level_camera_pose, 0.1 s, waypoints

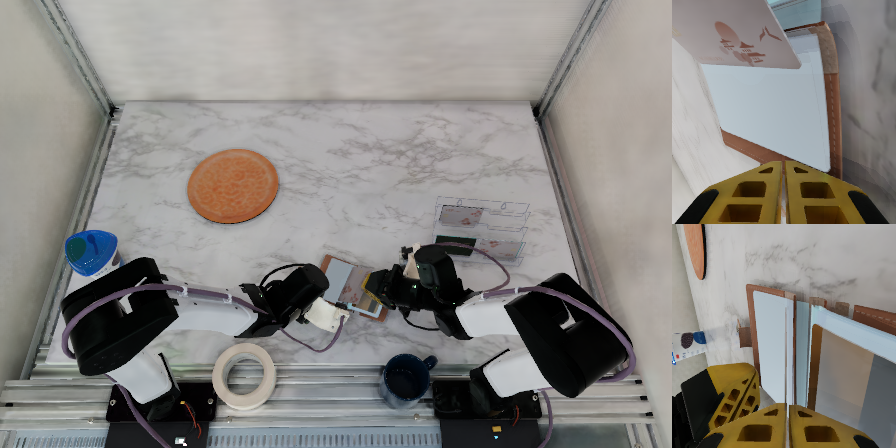R 74 910 385, -77 53 35, 49 85 -20, 0. L -29 927 392, 34 73 59, -42 68 -60, 0. Camera 944, 1 86 51, 100 -1 0
R518728346423553535549585480000 L493732348534573559458568440000

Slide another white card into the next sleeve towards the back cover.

R517728347423553535549585480000 L493736346533577555455564438000
